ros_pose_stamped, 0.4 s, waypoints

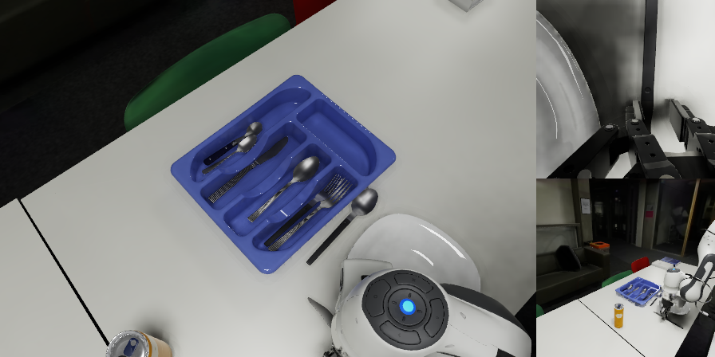R 430 126 16, 0 0 -100, 0 100 0, 30. Camera 463 258 728, 34 -29 -89, -66 -76 0
pose: {position: {x: 0.4305, y: 0.1264, z: 0.0161}, orientation: {x: 0.001, y: -1.000, z: 0.001, w: 0.002}}
gripper: {position: 0.0301}

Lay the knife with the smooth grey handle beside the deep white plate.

pose: {position: {x: 0.4289, y: 0.1260, z: 0.0548}, orientation: {x: -0.001, y: -1.000, z: 0.002, w: 0.001}}
gripper: {position: 0.0304}
